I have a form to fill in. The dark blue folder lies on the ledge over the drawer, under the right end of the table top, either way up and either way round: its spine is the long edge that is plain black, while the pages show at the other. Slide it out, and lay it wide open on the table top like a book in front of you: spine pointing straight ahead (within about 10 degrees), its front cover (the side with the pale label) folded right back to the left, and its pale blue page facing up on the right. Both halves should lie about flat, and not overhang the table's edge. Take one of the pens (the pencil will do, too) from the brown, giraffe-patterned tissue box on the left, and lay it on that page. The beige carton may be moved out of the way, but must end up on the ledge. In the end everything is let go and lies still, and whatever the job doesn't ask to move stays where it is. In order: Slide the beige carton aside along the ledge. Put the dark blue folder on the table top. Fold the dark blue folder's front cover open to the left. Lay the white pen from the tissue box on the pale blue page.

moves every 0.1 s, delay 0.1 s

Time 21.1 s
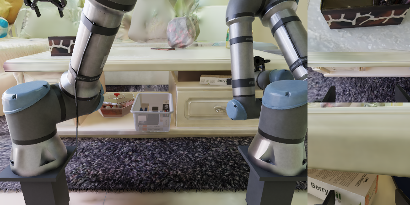C519 R601562516483524596598500518088 L399490484497588548600503502088

hold
hold
hold
hold
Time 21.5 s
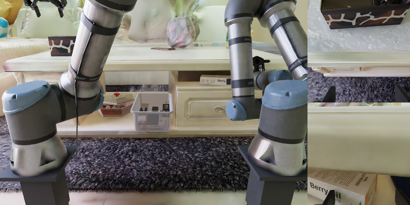C519 R601562516484524596599500516088 L399490484497588548600503502088

hold
hold
hold
R501499495500498500460
R502498489499497500460
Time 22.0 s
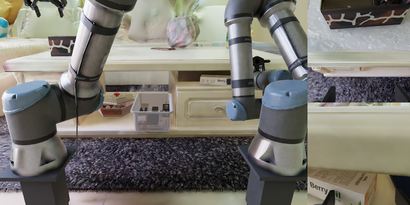C519 R601562516484524596599500516088 L399490484497588548600503502088

R504497484499496500460
R505496480499495500490
R506496479499495501460
R507496478499495502464
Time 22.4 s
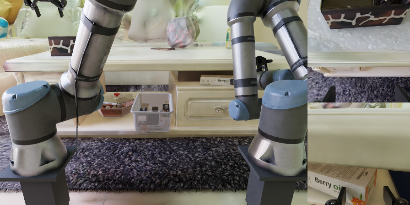C519 R602561512481525595598500520047 L399490484497588548600503502088

R509496480499496506476
R511496482499498509476
R514496485498500514488
R517497487498502518500
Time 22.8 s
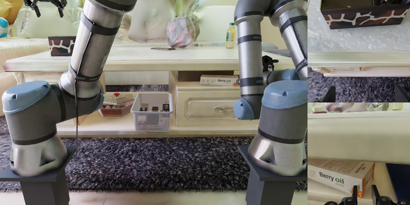C519 R604561508477525594597504522024 L399490484497588548600503502088

R519497489497504522500
R521498491497505524500
R522498492497506526500
R523499492497506527500
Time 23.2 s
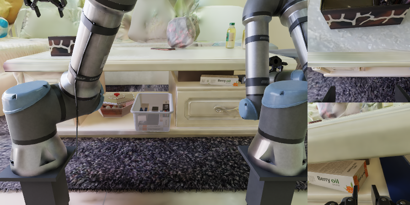C519 R608560505476524594596521519023 L399490484497588548600503502088

R523499493497506527500
R523499493497506527500
R523498493497506527500
R524498493497506527500
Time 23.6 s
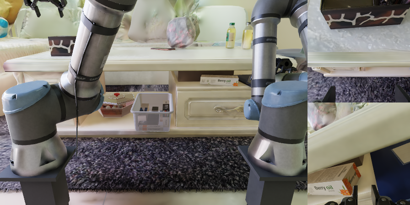C519 R614560503475521595589543514023 L399490484497588548600503502088

R524498493497506527500
R524499493497506527500
R523500493497507528500
R523501494498507528500
